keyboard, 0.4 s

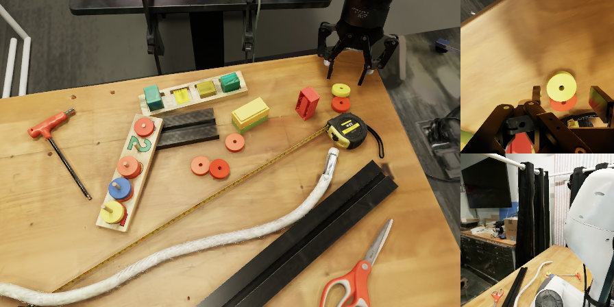R 226 561 457, -4 94 -33, 94 -7 -32, 52. Camera 601, 0 89 46, 100 0 0

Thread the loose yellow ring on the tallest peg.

-
